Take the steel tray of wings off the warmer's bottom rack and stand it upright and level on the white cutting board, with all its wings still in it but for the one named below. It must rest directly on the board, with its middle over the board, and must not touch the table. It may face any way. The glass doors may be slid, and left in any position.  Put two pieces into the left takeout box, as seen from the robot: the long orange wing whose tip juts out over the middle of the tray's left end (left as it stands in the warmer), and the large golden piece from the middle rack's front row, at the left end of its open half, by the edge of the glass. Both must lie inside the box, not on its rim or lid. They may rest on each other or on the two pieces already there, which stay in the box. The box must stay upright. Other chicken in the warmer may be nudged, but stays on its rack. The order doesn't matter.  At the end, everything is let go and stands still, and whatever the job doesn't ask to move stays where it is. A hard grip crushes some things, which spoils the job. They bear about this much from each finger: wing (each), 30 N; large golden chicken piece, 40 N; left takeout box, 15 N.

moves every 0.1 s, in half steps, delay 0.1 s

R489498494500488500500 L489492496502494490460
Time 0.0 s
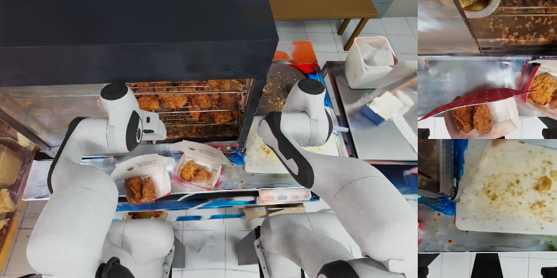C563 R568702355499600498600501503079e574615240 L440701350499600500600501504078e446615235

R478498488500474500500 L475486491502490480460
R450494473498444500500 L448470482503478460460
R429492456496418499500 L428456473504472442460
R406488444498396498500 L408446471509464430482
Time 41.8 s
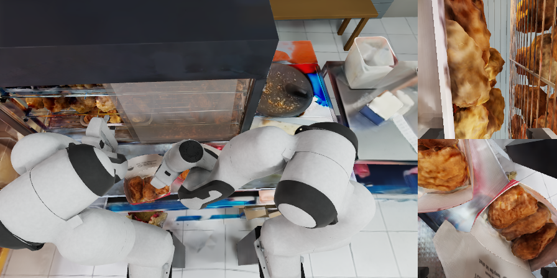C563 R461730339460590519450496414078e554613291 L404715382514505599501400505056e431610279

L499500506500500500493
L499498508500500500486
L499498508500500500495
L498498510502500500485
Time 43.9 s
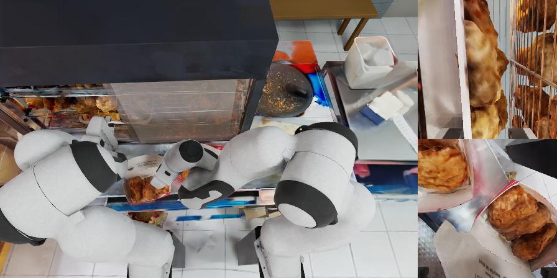C563 R461730339460590519450496414078e554613291 L404715383514505599502400505030e432611281

L500498502500498498489
L500498502500498498490
L498500502498500498493
L498500502498500498485
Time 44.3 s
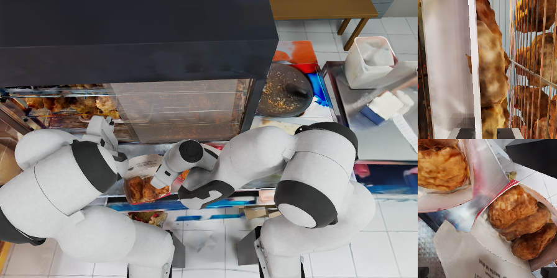C563 R461730339460590519450496414078e554613291 L404715384513504599501400504011e432611281

L498502502498500498493
hold
hold
hold
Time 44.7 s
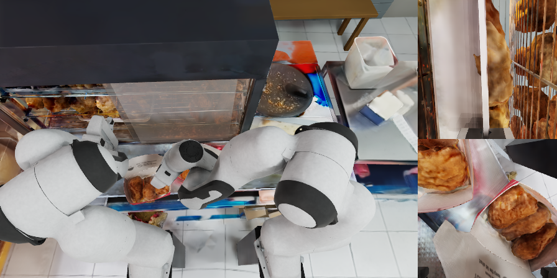C563 R461730339460590519450496414078e554613291 L404714384513504599501400504004e432611281

hold
hold
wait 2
L489502496
L479502492
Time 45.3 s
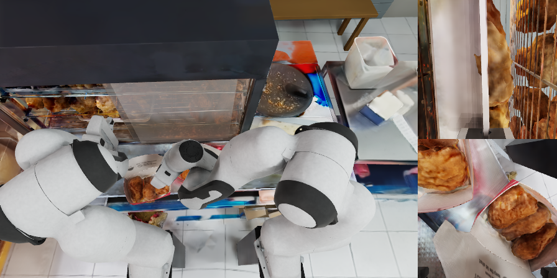C563 R461730339460590519450496414078e554613291 L404715384513504599500400504004e432611281

L463502491498498502496
L445502488
L431500485500496502496
L422500484500494502496
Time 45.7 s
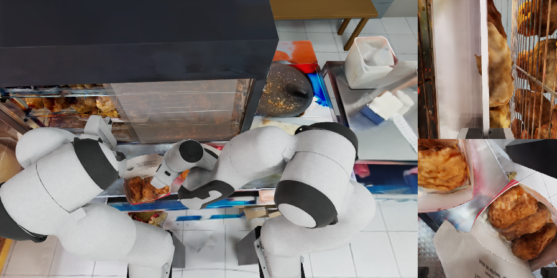C563 R461730339460590519450496414078e554613291 L401715384513505599500400505004e432611283

L420500483500494502496
L420502483500494502496
L422502484
L426502482502496502496
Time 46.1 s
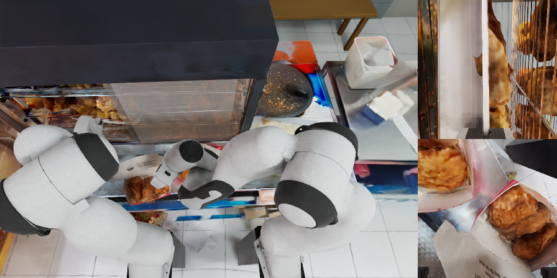C563 R461730339460590519450496414078e554613291 L391715383510506599499400506004e432612286

L442502485
L448502484
L454500485500498502496
L456500486
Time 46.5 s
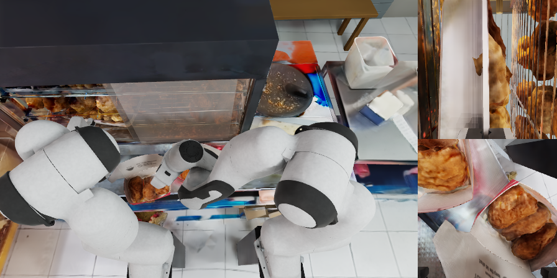C563 R461730339460590519450496414078e554613291 L384716383509506599500400506004e432613290

L458498484
L464496485
L464496483502498502496
L464496483
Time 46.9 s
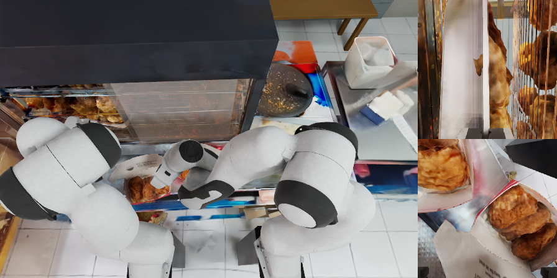C563 R461730339460590519450496414078e554613291 L381716383508506599500400507004e432614293

L464496483
L467496482502498500496
L471496482
L477496484
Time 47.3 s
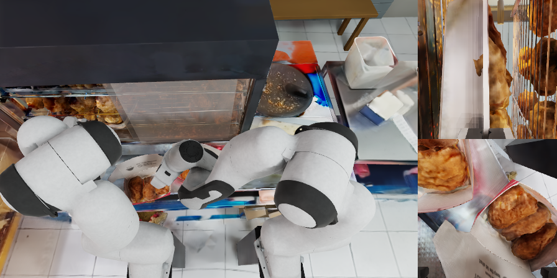C563 R461730339460590519450496414078e554613291 L378716383507506600500400506004e431614294

L481494484
L482494485
L485494483
L485494483
L486494485
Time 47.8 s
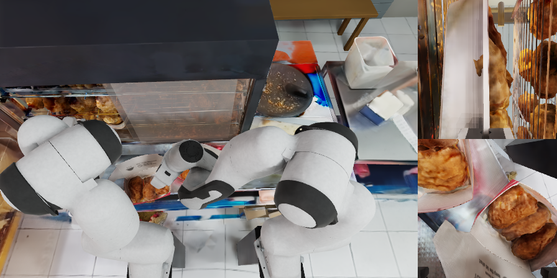C563 R461730339460590519450496414078e554613291 L377716382507506600500400507004e431614295

L490494488
L497496493
L502498498
L506498501
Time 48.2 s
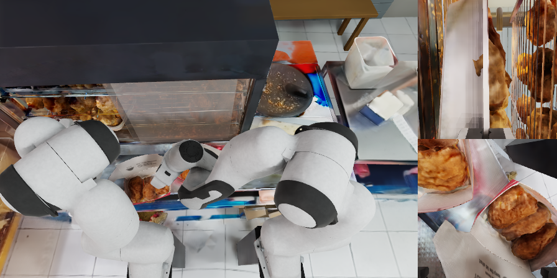C563 R461730339460590519450496414078e554613291 L375716381507506600500400506004e431614294

L506498501
L502496490
L498494477500498500496
L496492465
L496490455502496500496
R493490505498510502460 L498488447502494500496
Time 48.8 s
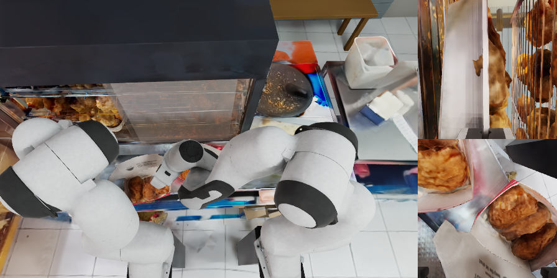C563 R461730339460590519450496414078e554613291 L374716379507507600500400507004e430614293

R488482508494520501460 L502488443502494500496
R479468514489532502465 L507490440502494500496
R472458519487540504487 L511494437500494502496
R465450522485544505507 L514498435499494504496
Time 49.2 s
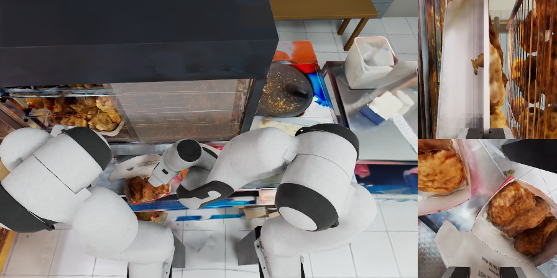C563 R460728339462590520441493419022e554612290 L372714372506505600499400505004e429613287

R465450524482546507500 L514502433499494504496
R465450524480548507500 L515508430499496504496
R463454524480548507500 L516514426499496504496
R459456525480548509500 L516520424501496506496
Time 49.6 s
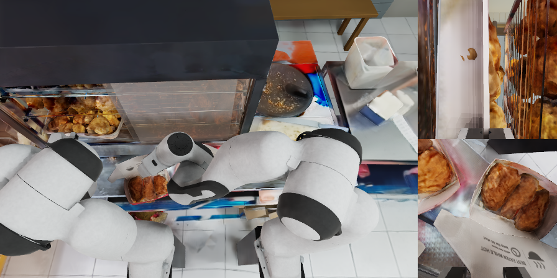C563 R456721342464591522424486436025e554612286 L373713364505504600498400504004e427611279

R453458524480546509500 L518524422501496506496
R445462524478544508500 L521530420501498504496
R436464527478542508500 L521534416
R422472528476540508500 L521534418501498504496
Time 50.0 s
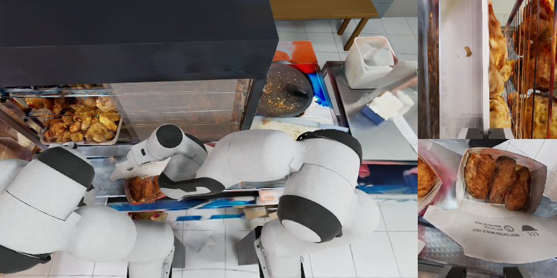C563 R450714345466592522412478458025e554612286 L374715355504502600498400503004e426611274

R409478530476538510500 L520530422503498505496
R397490530474534509500 L518526436503498505496
R397498528476528510500 L515524452
R404506527478522510500 L514522466
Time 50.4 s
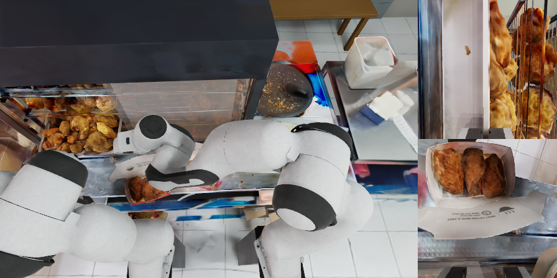C563 R440708347467592520407471479025e551613292 L375717345503500600498400500004e425611272

R427512523482514507500 L512518478
R437512521487510506500 L511516486
R443512520489508504500 L510514490
R446508519491508504500 L510512492
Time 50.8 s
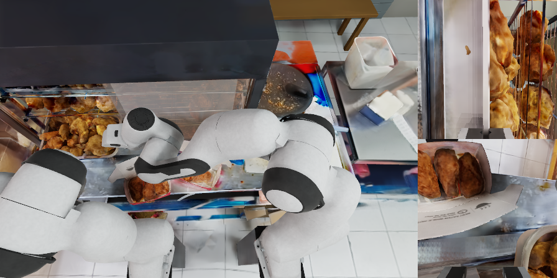C563 R431708349465592516407466490025e548617299 L375718342503500600498400500004e425611272

R448508515491508503500 L510512492
R455508514493506503500 L510512492
R461510515494504501500 L510512492
R465510516496504501500 L507508495
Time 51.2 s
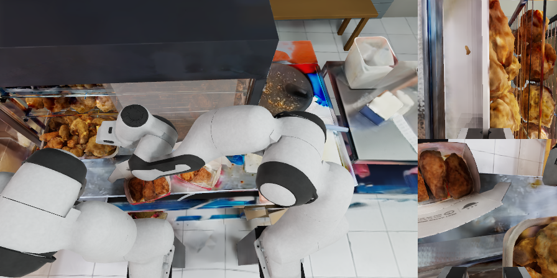C563 R426707349464592514407464495025e545619302 L376719342503500600499400500004e425611273

R465510516496504501500 L504504499
R463510514496504501500
R467510512
R472510511
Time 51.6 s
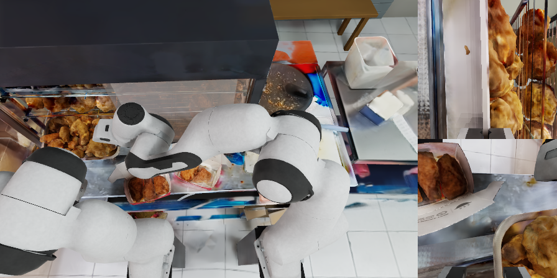C563 R423707350463592513407463499025e544620304 L376720341503501600500400501004e425611273

R477512512
R482512511
R484512511
R484512511
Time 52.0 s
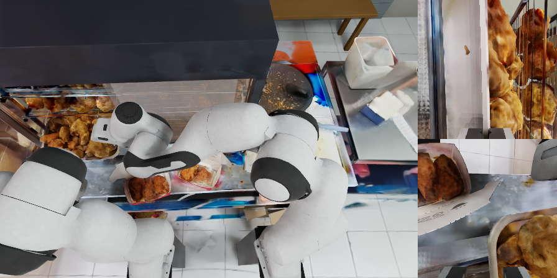C563 R422707350463592512407463499025e543621305 L376720341503501600500400501004e425611273

R486510510
R489508506
R493504503
hold
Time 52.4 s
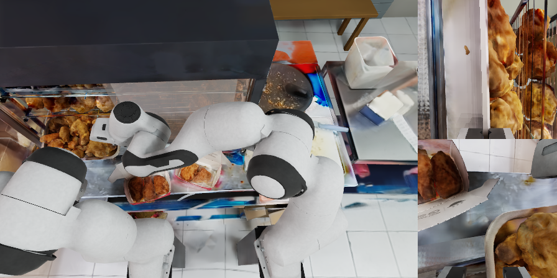C563 R420709352464592512407463499025e542622306 L376720341503501600500400501004e425611273

R500496500
R502494498
R504496499
R504498499
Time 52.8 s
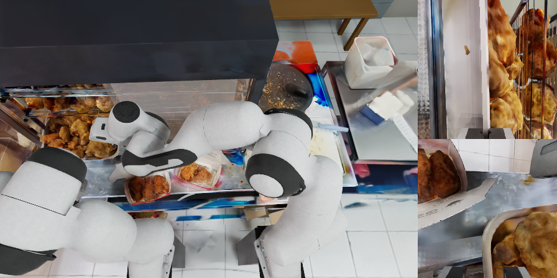C563 R420709352463592512407463499025e541623307 L376720341503501600500400501004e425611273

R504498499
R504498499
R504498499
R504498499
R504498499
R504498499
R504498499
R504498499
R504500499
R505502497
R504502499
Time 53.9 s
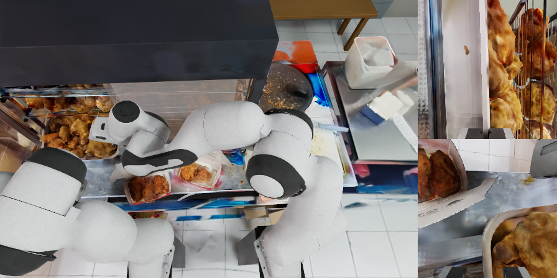C563 R420708352463592512407463499025e541622307 L376719341503500600500400500004e425611273

hold
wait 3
R495510503
R489520506502498502500
R482532509504498503500
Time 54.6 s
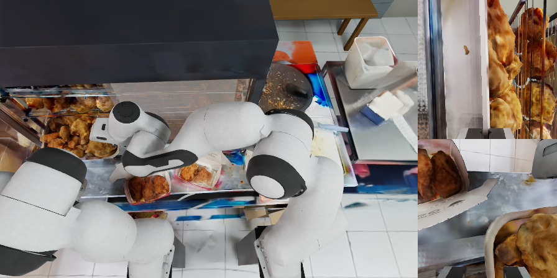C563 R420708352464592512407464499025e541622306 L377719341503500600500400500004e425611273

R474542511506496503500
R466546510506496503500
R462546509505496505500
R464534508503496505500
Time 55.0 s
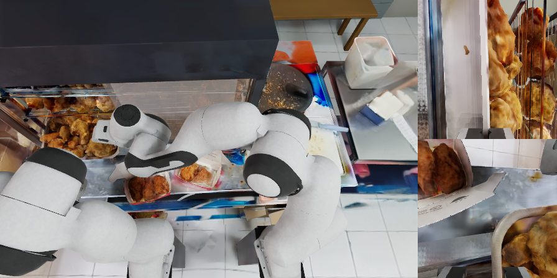C563 R421713353465593515406465497025e540623307 L377719341503500600500400500004e425611273

R466520508501496504500
R468516510
R468516510
R466522510
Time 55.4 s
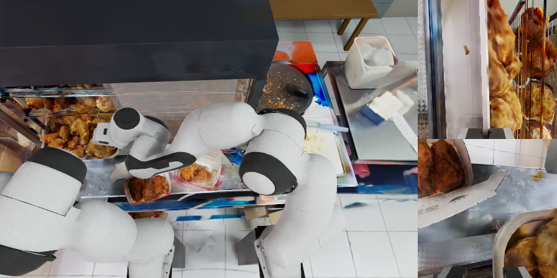C563 R419716353465593515406465496025e538625309 L377719341503500600500400500004e425611273

R466528510
R466524508
R466524508501498506500
R466524508501498506500
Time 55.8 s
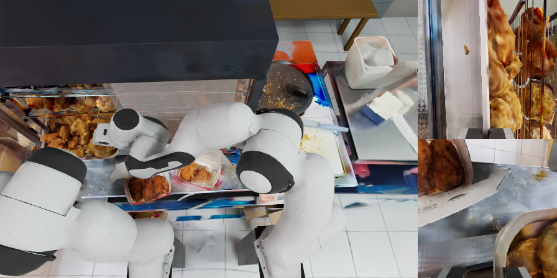C563 R419718354465593515406466496025e537626310 L377719341503500600500400500004e425611273

R466520508501498506500
R466522508
R466526508
R466526506
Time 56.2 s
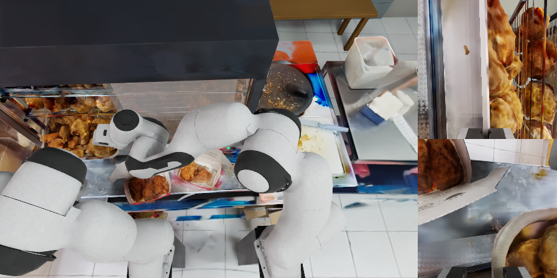C563 R418719354465592515406465496025e536627310 L377720341503501600500400501004e425611273

R468524506
R471522505
R475520506
R475516506499498504475
